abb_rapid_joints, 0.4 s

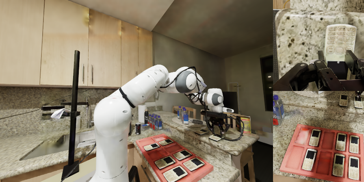R joints -22 54 7 -63 -6 118 0, 739 -233 163, 1 0 -100, 24 97 0, 40. Camera -126 -287 467, 65 76 5, 76 -65 -1
MoveAbsJ [-22.0,53.8,7.3,-63.2,-5.8,117.6,-0.2], vmax, fine, tool0;
g_MoveTo 39.9;

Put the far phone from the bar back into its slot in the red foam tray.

MoveAbsJ [-20.7,54.8,6.8,-64.2,-6.1,118.9,1.7], vmax, fine, tool0;
g_MoveTo 86.4;
